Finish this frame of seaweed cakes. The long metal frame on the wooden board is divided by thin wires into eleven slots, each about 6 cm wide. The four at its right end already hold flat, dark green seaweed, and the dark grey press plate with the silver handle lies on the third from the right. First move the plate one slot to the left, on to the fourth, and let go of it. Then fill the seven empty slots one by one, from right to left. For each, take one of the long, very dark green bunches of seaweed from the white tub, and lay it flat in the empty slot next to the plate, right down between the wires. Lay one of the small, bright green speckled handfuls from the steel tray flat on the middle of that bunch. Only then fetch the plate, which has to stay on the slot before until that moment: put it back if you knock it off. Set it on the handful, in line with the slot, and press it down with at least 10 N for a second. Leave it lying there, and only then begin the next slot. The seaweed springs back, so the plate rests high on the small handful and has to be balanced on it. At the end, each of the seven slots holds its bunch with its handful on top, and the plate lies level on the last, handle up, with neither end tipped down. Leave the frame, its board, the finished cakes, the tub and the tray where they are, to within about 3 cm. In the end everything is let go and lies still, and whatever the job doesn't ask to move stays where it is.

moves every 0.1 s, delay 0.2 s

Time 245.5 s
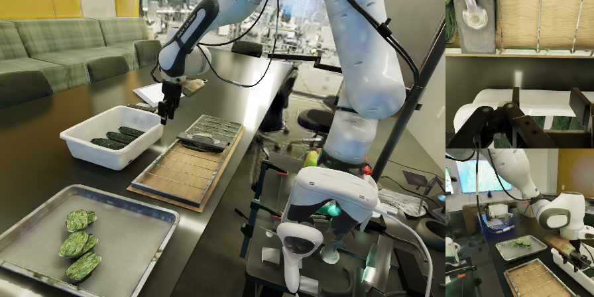C530 R458610483487599503472499404059e545477428

R458509489501500500500
R457509490
R457509490501500500500
R457509490501500500500
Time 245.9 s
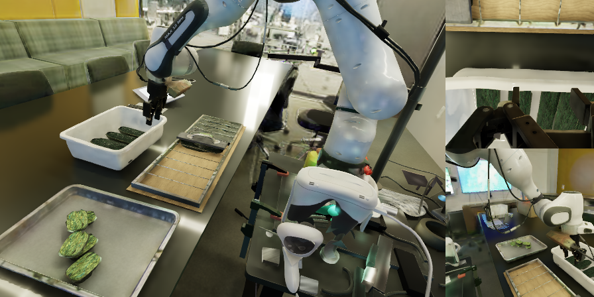C530 R443610477484599503473499404059e540483426

R457510490501500500500
R457512490501500500500
R458517491
R458522491502500500500
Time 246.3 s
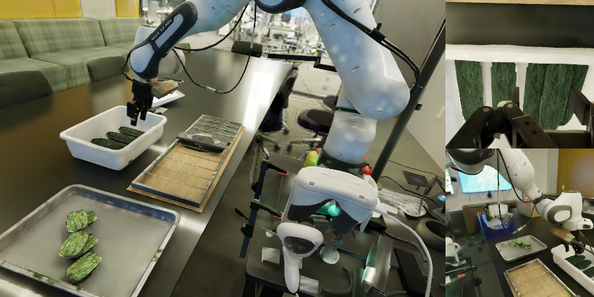C530 R430610473482598504473499404059e534489425

R463528494
R469531496
R475530498
R484523502
